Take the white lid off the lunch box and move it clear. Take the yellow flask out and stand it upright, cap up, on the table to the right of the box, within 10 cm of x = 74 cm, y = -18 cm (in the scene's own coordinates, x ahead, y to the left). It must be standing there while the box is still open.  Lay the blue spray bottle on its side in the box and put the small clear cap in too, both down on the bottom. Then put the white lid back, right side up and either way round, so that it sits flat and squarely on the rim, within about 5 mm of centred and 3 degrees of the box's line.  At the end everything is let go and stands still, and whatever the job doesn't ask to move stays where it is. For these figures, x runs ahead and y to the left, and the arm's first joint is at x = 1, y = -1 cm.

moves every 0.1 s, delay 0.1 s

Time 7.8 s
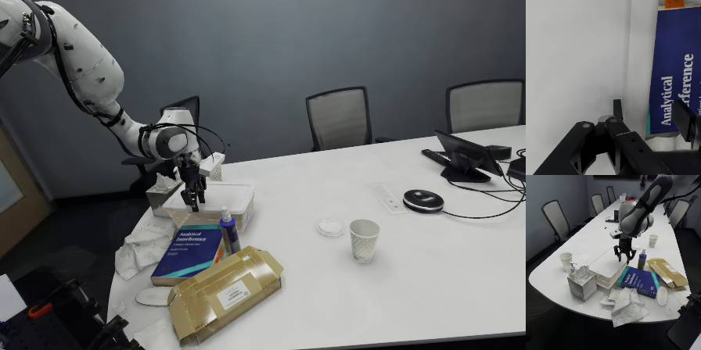C527 R429622445498600498477498403052e394479365

R499511503502503498500
R499508503501503498500
R500505504501503498500
R500503504502503498500
R500502504502503498500
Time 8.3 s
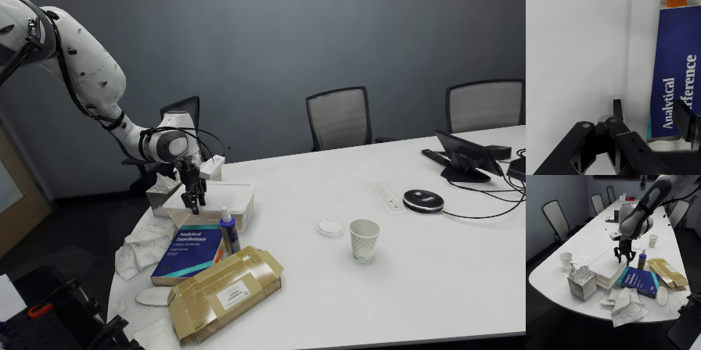C527 R429624445499600499477498403052e394481366

R500502503502503498500
R500502503501503498500
R499502502501502498460
R499502501501501499460
R500502499500501499460
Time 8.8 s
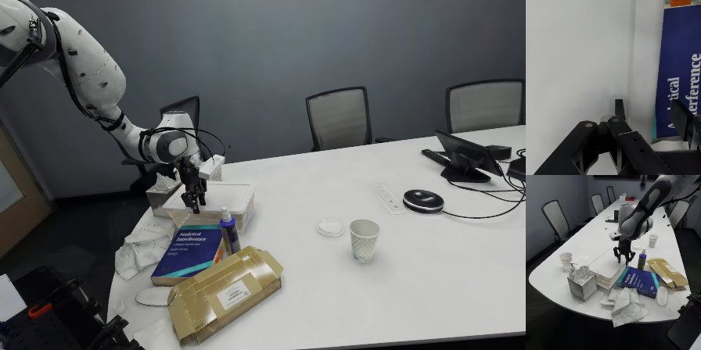C527 R429624447500600500475500403043e394481366

R500503495499500500461
R500503494498500500471
R501504494498500500473
R501504494498500500473
R501504494498500500473
R501503494
R501503494
R501504494
R501504494
R501503494
R501503494
R501504494
R501503494
R501503494
R501504494
R501504494
R501503494
R501493494
R501483494
R501470493
R501458493
